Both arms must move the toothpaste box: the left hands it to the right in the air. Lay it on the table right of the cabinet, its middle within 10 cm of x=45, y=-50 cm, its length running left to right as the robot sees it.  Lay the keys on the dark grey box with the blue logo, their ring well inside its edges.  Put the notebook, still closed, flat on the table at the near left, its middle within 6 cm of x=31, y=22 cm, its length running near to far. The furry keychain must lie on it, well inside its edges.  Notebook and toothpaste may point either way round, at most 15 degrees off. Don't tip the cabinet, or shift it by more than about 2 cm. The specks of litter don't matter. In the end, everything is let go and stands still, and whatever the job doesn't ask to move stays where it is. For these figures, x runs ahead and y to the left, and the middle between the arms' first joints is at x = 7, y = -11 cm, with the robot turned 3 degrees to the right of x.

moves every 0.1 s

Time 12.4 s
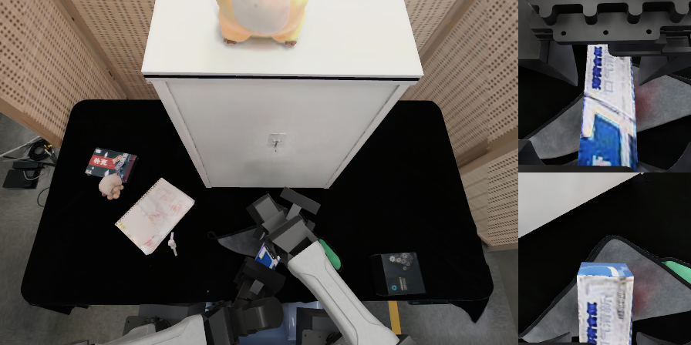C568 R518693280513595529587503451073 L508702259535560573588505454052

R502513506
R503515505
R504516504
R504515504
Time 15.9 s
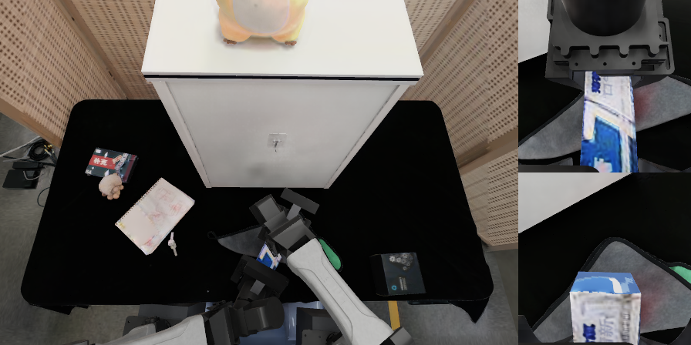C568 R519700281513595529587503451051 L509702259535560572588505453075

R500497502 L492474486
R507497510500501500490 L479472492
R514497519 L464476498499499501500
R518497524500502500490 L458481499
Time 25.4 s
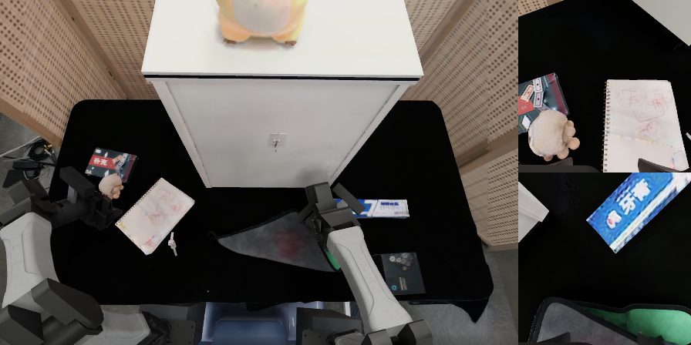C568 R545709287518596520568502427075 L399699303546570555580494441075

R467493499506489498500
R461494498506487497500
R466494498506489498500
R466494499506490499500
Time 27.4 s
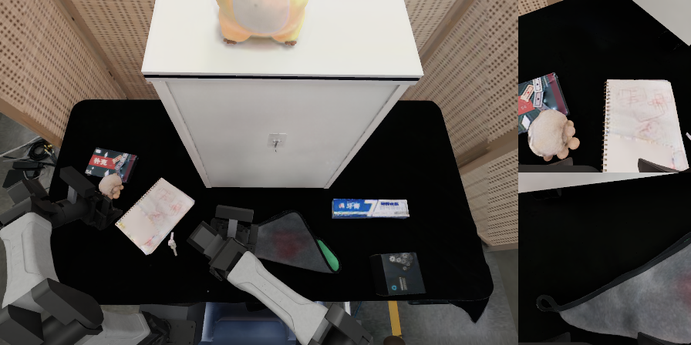C568 R487710278507590543599500485075 L399699303546570555580494441075

R461496500505487499500
R455496500506485499500
R462496499505487500500
R463497496505486500500
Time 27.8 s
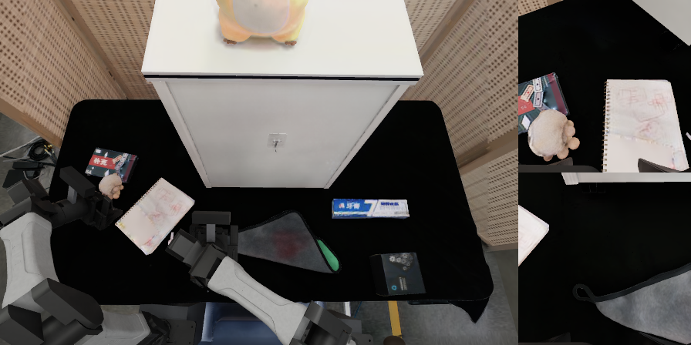C568 R475711277502588547600500496075 L399699303546570555580494441075

R462497498505486499500
R455497499506484499500
R462497499505486500500
R462497496505486500500
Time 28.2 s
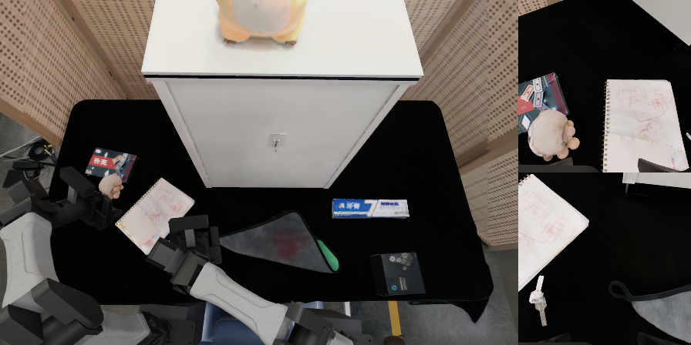C568 R463711275495586550599499510075 L399699303546570555580494441075

R464496497505486500500
R461496498505486500500
R465497497504487500500
R475497498503490500500
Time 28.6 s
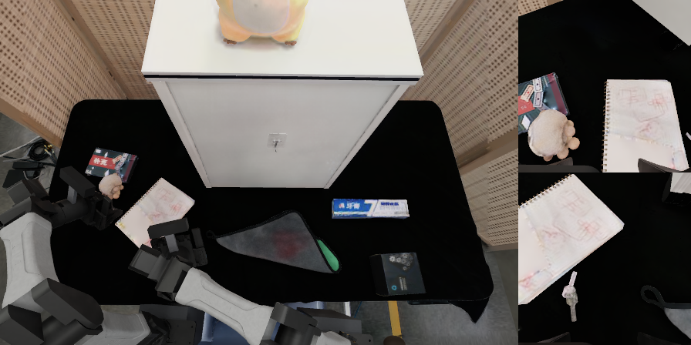C568 R452711274489585552598499522075 L399699303546570555580494441075

R480498499503492500500
R483498500503493500500
R482498500503493500500
R482498499503493500500
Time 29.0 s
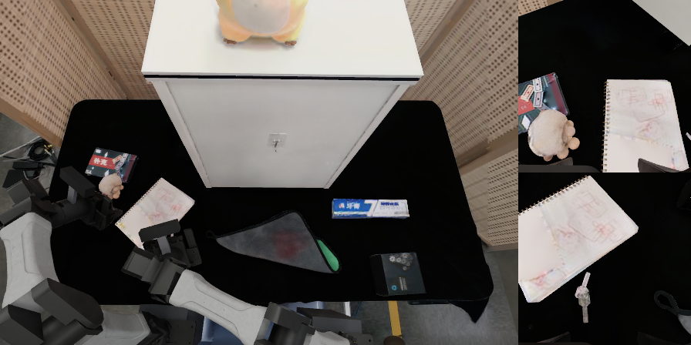C568 R448711274487584553597499526075 L399699303546570555580494441075

R483497499502493500500
R485497499502494500500
R486497499502494500500
R487498498502494500500
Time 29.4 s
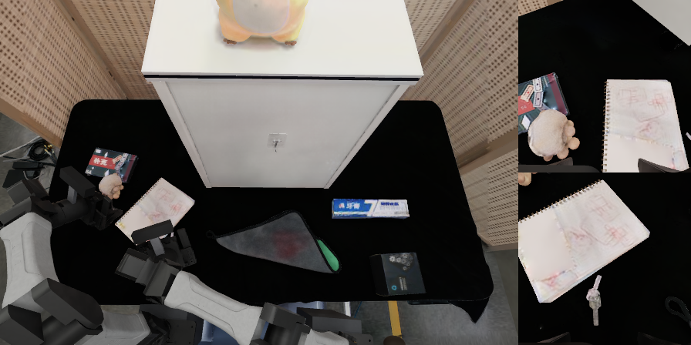C568 R444711274484583553595499531075 L399699303546570555580494441075

R489499498502495500500
R492499499501496500500
R493498500
R494498501
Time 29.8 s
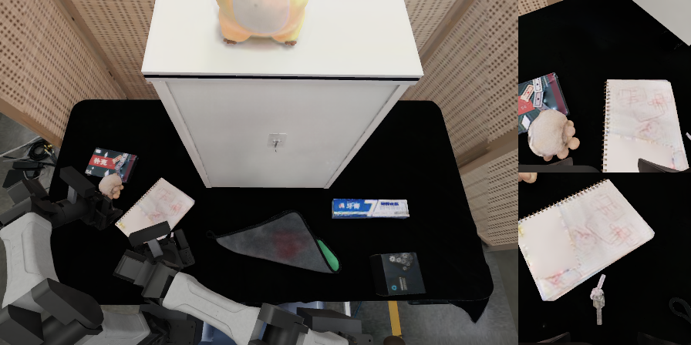C568 R443711273484583553595498532075 L399699303546570555580494441075

R494498500
R495498500
R495498500
R496498500
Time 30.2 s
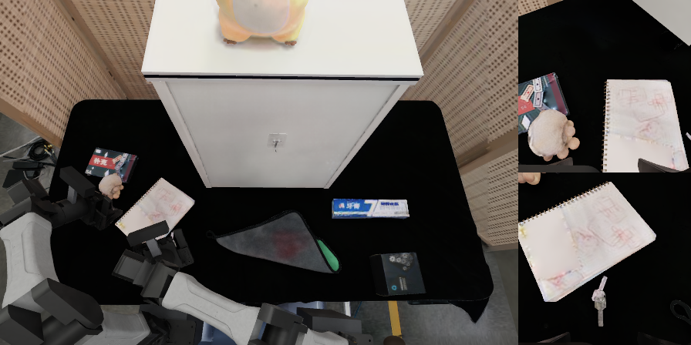C568 R442711274483583554594498533075 L399699303546570555580494441075

R497499499
R498500499
R499501499
hold
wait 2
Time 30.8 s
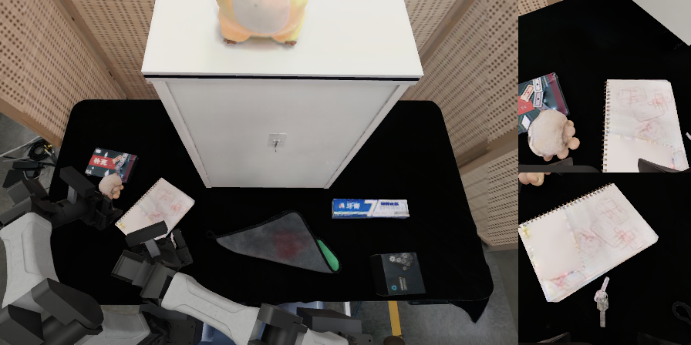C568 R442711273482582554594498534075 L399699303546570555580494441075

R499502501499499500470
R498504504499499500470
R498505505499498500483
R498505506499498500505
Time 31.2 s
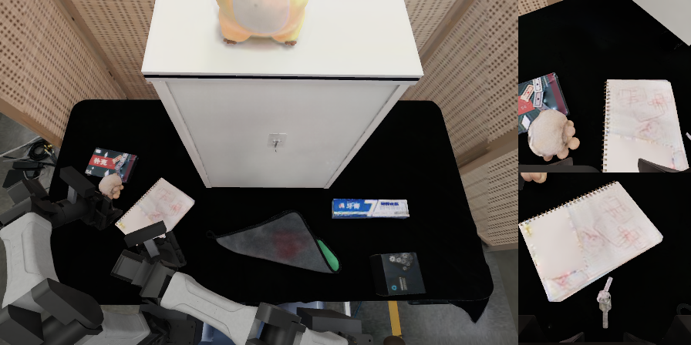C568 R441712273481583553593498536045 L399699303546570555580494441075

R498505507499497500500
R498504508
R498504510499498500500
R499504511
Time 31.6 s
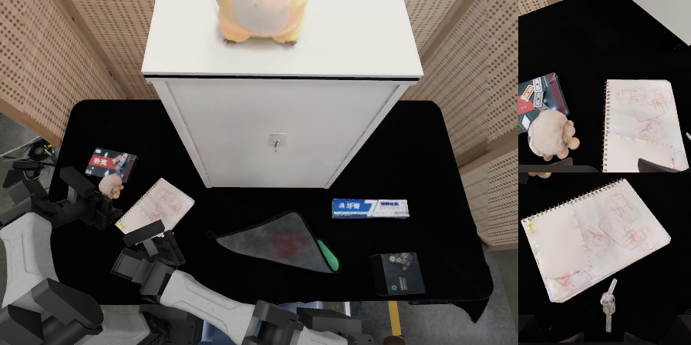C568 R439714274480583551592498539044 L399699303546570555580494441075

R500503511499499500500
R501504510499498499500
R500505511
R500504510499498500500
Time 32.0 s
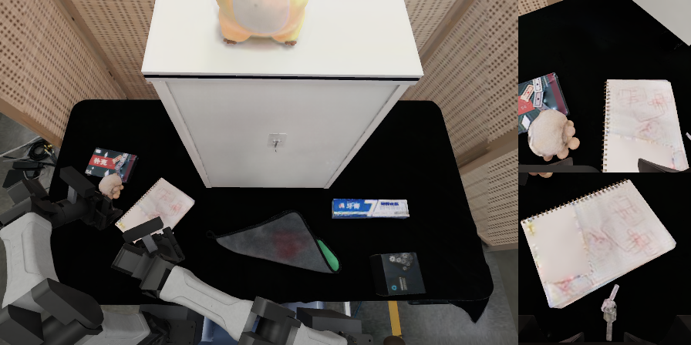C568 R438715276479584550591498541044 L399699303546570555580494441075

R500505510499498500500
R501505510499498499500
R500505510
R500505510499498499500
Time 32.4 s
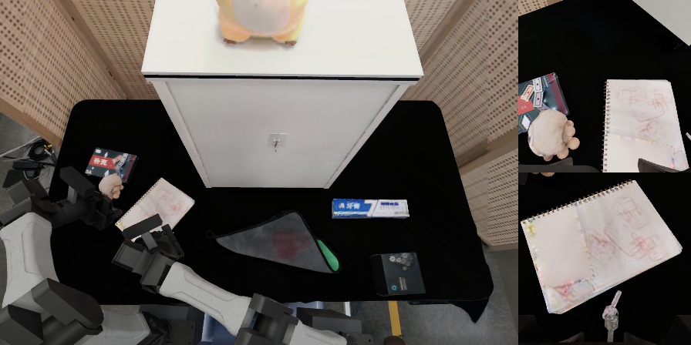C568 R437716277478584549590498543044 L399699303546570555580494441075

R501505510
R502504510499498499500
R502505510
R502506510499498499500
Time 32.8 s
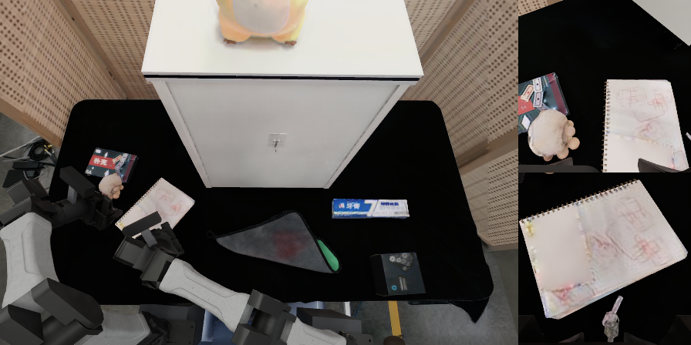C568 R436718279477585548589498546044 L399699303546570555580494441075

R501505509
R501506509499498500500
R501506509
R501506509
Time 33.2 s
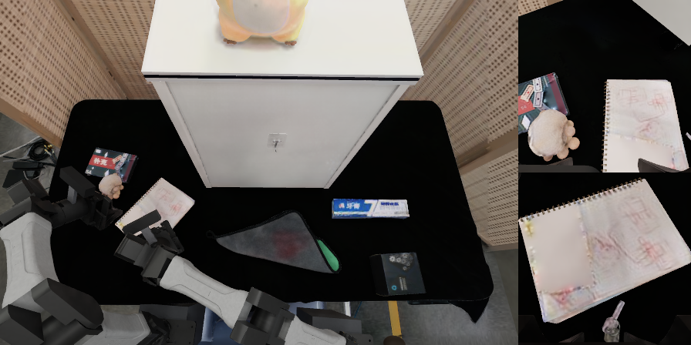C568 R436720280476585547588498548044 L399699303546570555580494441075

R502508508
R503510506
R503508506
R504510505
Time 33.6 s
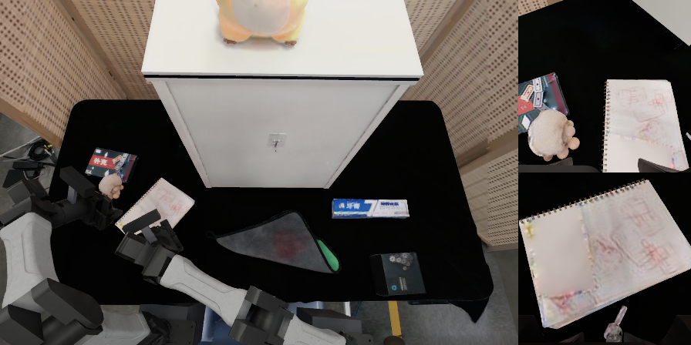C568 R435721281475585547587499549044 L399699303546570555580494441075

R506513504
R508515503
R509517503499501497500
R509518503499501497500
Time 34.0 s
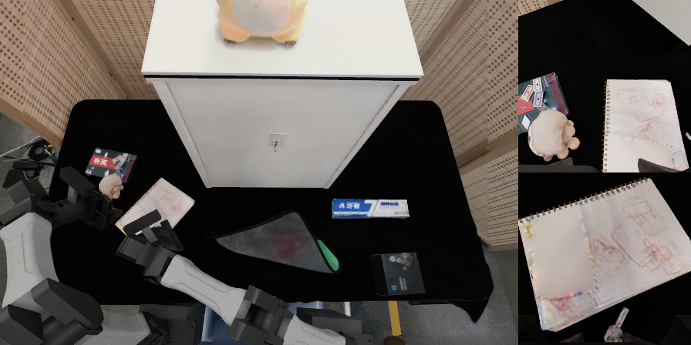C568 R434722281474584547587500549044 L399699303546570555580494441075

R508517503
R500500500500500500500
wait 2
R501500502
R501500502500501500460
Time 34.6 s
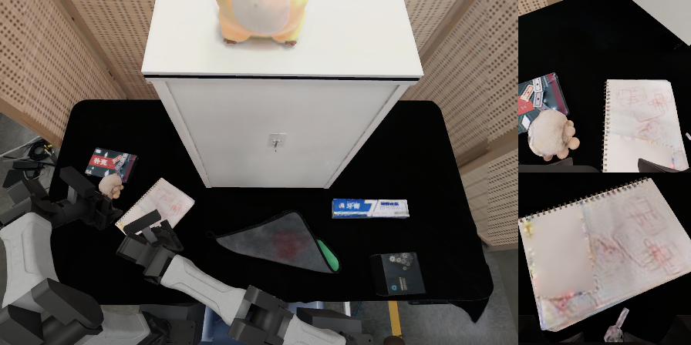C568 R434722281474584547587499549038 L399699303546570555580494441075

R501500501500500500460
R501500501500500500470
R501501501500500500484
R501501500500500500484
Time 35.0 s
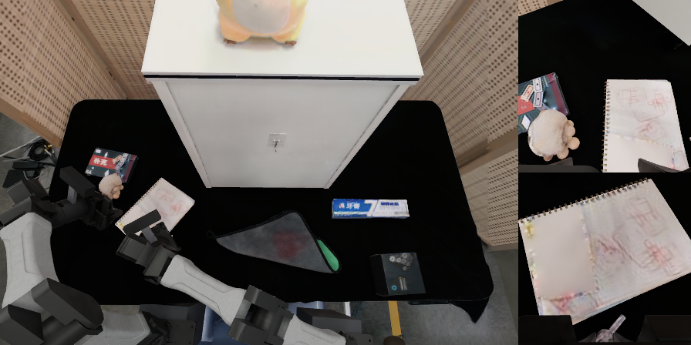C568 R434722281474584547587500549017 L399699303546570555580494441075

R501501500500500500484
hold
R502501500
R502501499
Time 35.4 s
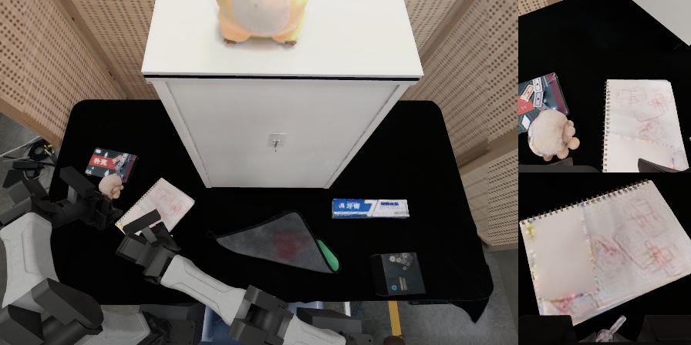C568 R434722281473584547587500549017 L399699303546570555580494441075

R502501499
R502501499
R502501499
R502501499
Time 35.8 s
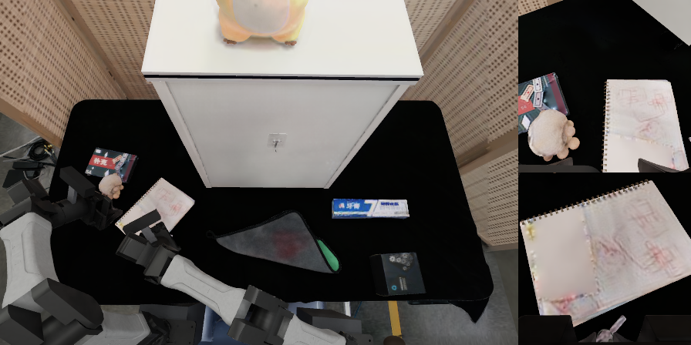C568 R433722282473584547587500549017 L399699303546570555580494441075

R503501499
R503500499
R503501499
R503501499
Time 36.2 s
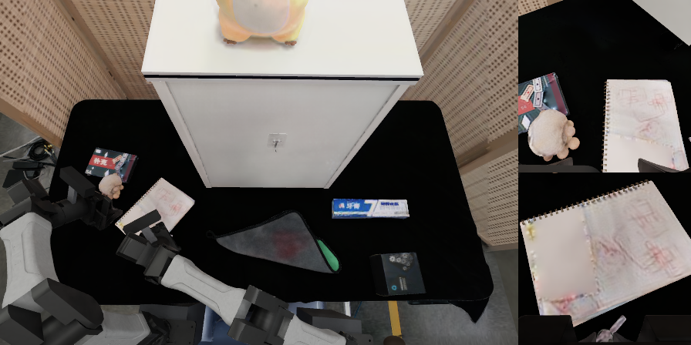C568 R433722282473584548587500549017 L399699303546570555580494441075

R503501499
R503501499
R503501499
R503501499
R502501499
R502501499
R502500499
R502501499
R502500499
R502501499
R502501499
R502501499
R502501499
R502500499
R502485499
R501471500499501498490
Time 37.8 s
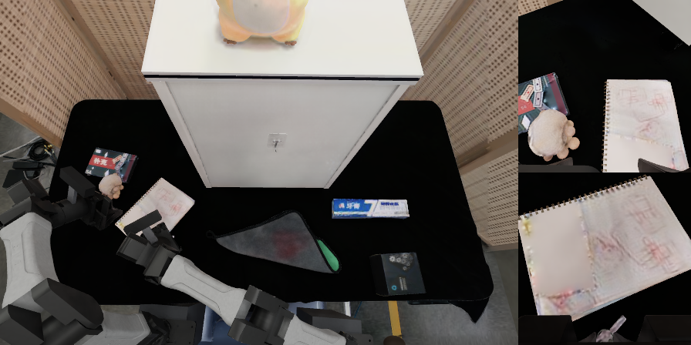C568 R436722280476586546587498549017 L399699303546570555580494441075

R497466501
R493457505502501504490
R497458504502501504490
R502457503501502502490
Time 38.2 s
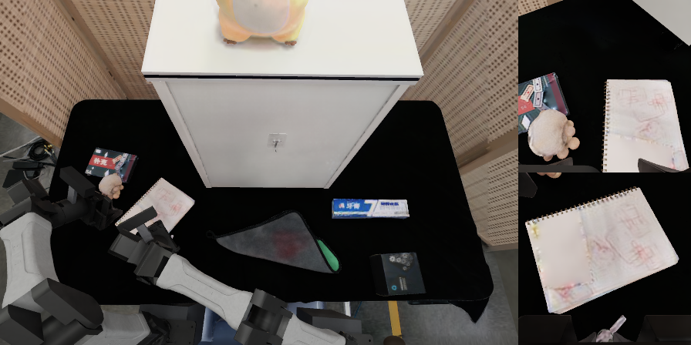C568 R438711280479587545587496549017 L399699303546570555580494441075

R497462505502502504490
R508471505502502505490 L508502504498500501500
R524488502501502503490 L517505509496500503500
R536490501501503503490 L523507513494499505500
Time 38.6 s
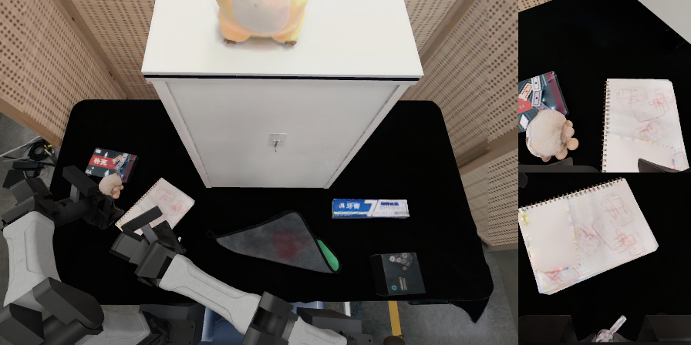C568 R448708276488591541587490548017 L401700304545572553581494441075

R515474508506502511490 L522504513495499505500
R502461514510502518490 L522503515494498507500
R500460514511501520490 L523503518494497509500
R512467511509500517490 L528505520492497510500
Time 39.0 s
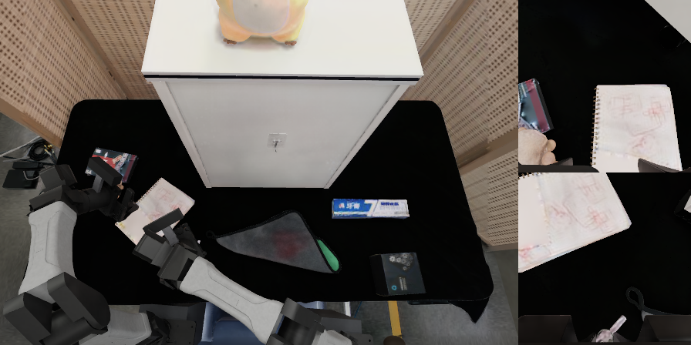C568 R460706275489591540588490546017 L410703309541578547580494440075

R507473512508500515490 L524504518494497508500
R507474513509500514490 L523505518493496508500
R508475512509500514490 L522506521493495509500
R516476509508500514490 L524507525492495510500
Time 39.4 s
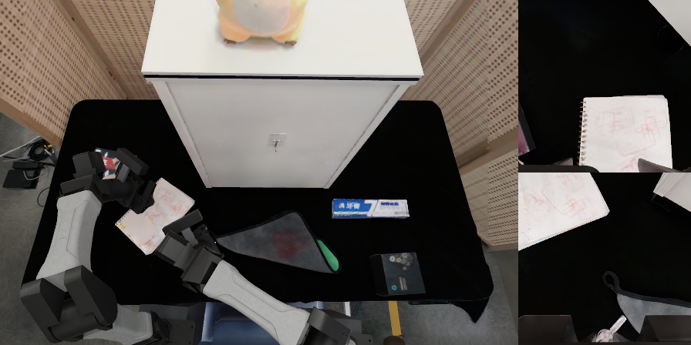C568 R472704273489591541589491545017 L420706313535585539580495440075

R509475511508500514490 L522503522495497508500
R509474513509501514490 L519502519495497507500
R510476512509500514490 L515501515495496506500
R519478509509500512490 L515502515495496507500
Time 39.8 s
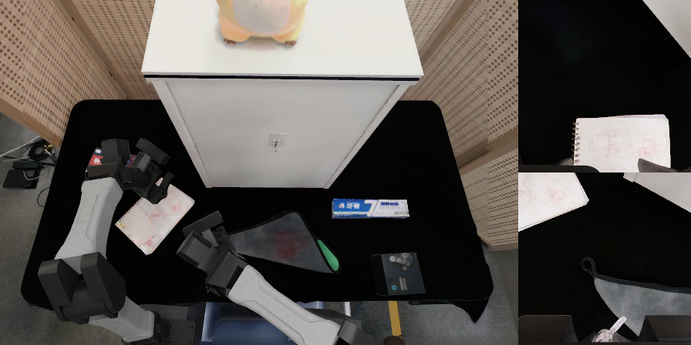C568 R483702272488590541590493544017 L427708319528589535581498441075

R513478511509500511490 L513502510495496505500
R512477512509500512490 L511501504496498503500
R513479512509499512490 L504499501497498501500
R522481509508500511490 L501497500
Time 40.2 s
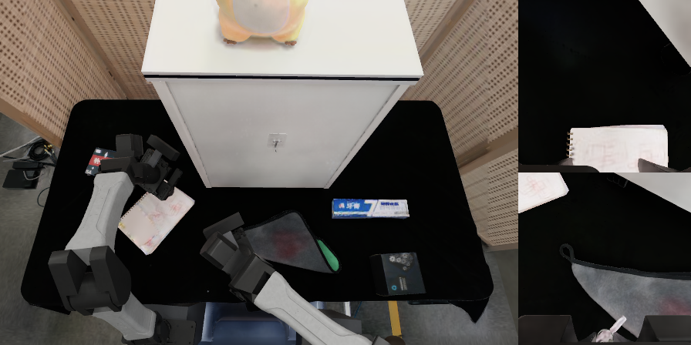C568 R495701271487590541590494542017 L431709321525591532581498441075

R514481511508500510490 L500497502
R514480511509499510490 L500497502
R517482510509499510490 L501497502
R526484508508499509490 L501497501
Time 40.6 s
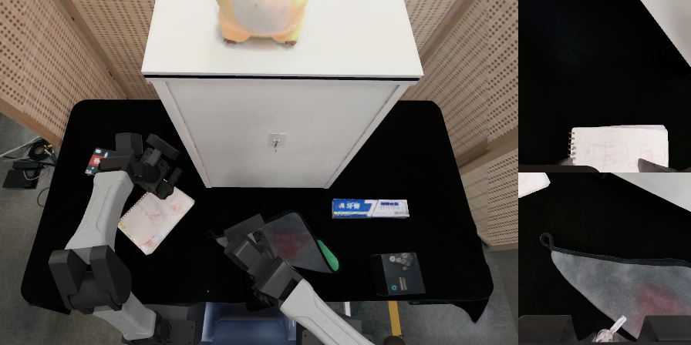C568 R506699269486590542591495541017 L431708321524592532581498442075

R517483510508499509490
R517482510508498508490
R520485508508498507490
R530486506507499506490
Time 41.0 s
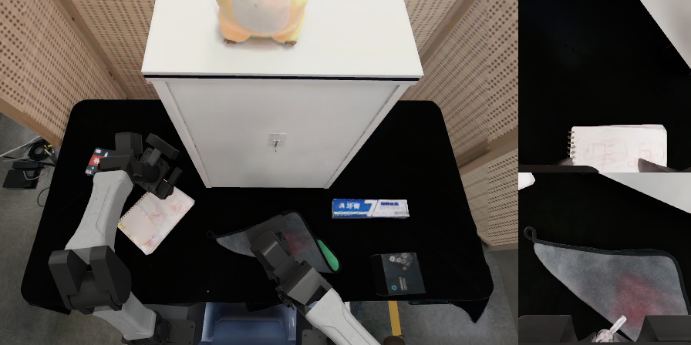C568 R517697269485589543592497539017 L431708321525592531582498442075

R523486507507499505490
R522486507508498505490
R524487507507497505490
R533488506507498505490
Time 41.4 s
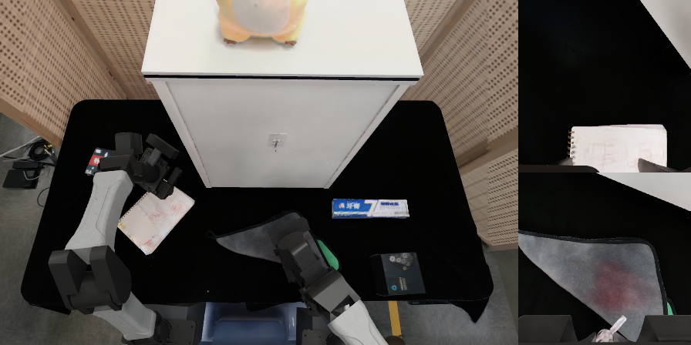C568 R526696267484589543592498538017 L431708321525592531582498442075

R524487507508498504490
R523488507508496504490
R526489507507496503490
R534489507507497503490
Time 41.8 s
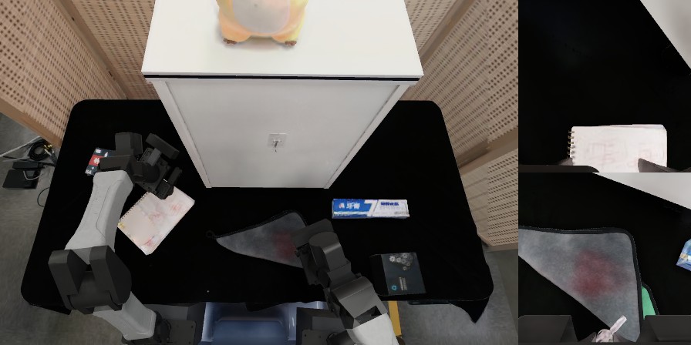C568 R538695266484589543593500536017 L431708321525592531582498442075

R526489507508497502490
R525489506508495502490
R528489507508494502490
R536489507508496502490
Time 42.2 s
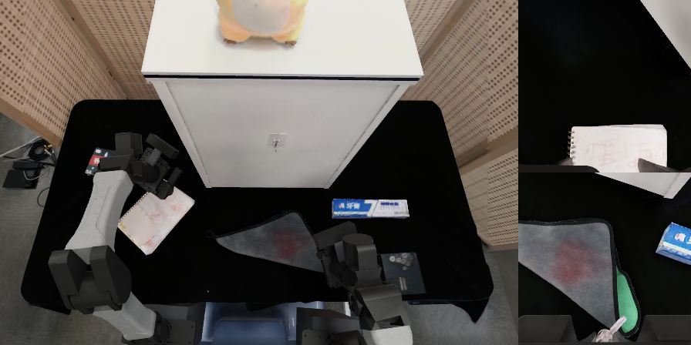C568 R551694264484589542595502533017 L431708321525592531582498442075

R528489509509495501490
R527488509510493500490
R530486510510493500490
R539485511511496499490
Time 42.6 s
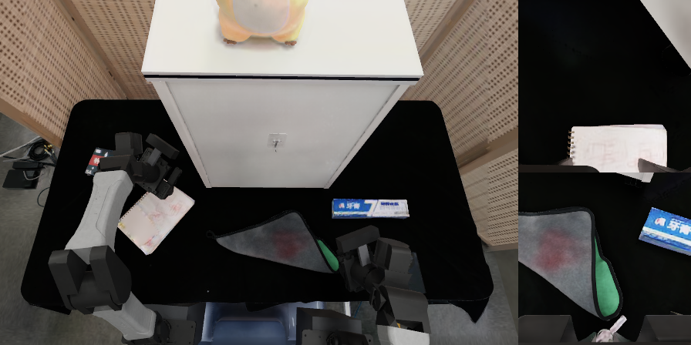C568 R562694261482589541595505531017 L431708321525592531582498442075

R532484514511495498490
R533485515511496497490
R537486514511499496490
R546487513511503496490
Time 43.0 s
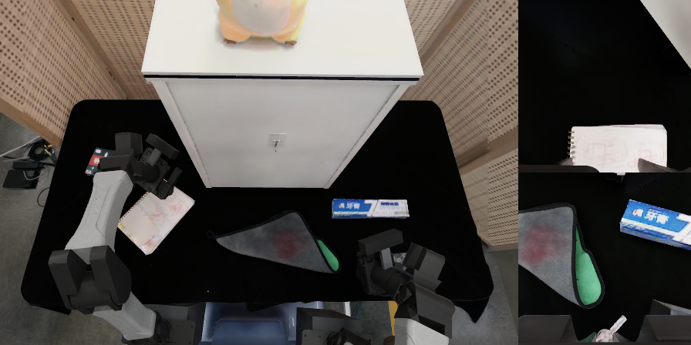C568 R572693259481589542596507527017 L431708321525592531582498442075

R539487514511502494490
R541488515510504494490
R545489514510506493490
R553490513509510493490
